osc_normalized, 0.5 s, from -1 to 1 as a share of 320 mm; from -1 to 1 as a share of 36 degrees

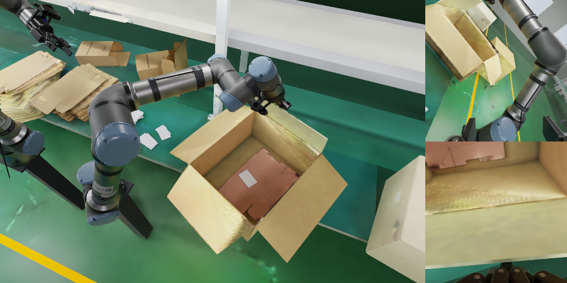R 501 -905 372, 45 -27 -85, 51 86 0, 0. L 329 -19 497, -33 -89 -32, -67 -1 74, 75. Camera -237 -911 1115, 52 22 -83, 38 -92 0

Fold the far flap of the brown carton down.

[-0.072, 0.030, -0.044, 0.000, 0.000, 0.000, 1.00, 0.000, 0.000, 0.000, 0.000, 0.000, 0.000, -0.72]
